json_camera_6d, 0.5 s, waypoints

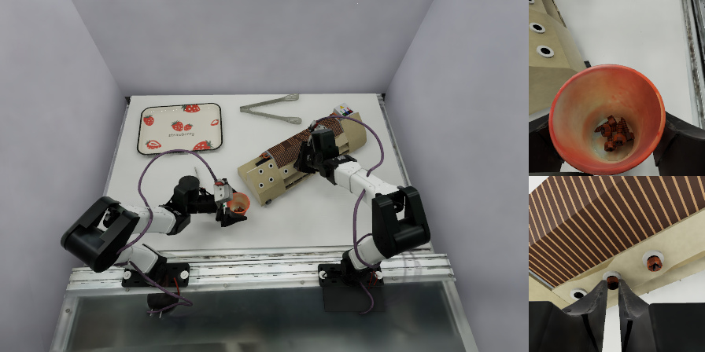R 117 -40 1021, -34 -20 92, 93 9 37, 11. L -71 102 946, 96 -1 29, 16 85 -50, 65. Camera 958, 3 -50 -86
{"right": {"position": [0.117, -0.040, 1.021], "rotation": [0.151, -0.977, -0.153, 0.927, 0.086, 0.366], "gripper": 0.011}, "left": {"position": [-0.071, 0.102, 0.946], "rotation": [0.241, -0.524, -0.817, 0.157, 0.851, -0.500], "gripper": 0.065}}

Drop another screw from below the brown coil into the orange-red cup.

{"right": {"position": [0.125, -0.029, 1.007], "rotation": [0.134, -0.985, -0.108, 0.932, 0.088, 0.353], "gripper": 0.000}, "left": {"position": [-0.071, 0.102, 0.946], "rotation": [0.241, -0.524, -0.817, 0.156, 0.852, -0.500], "gripper": 0.040}}
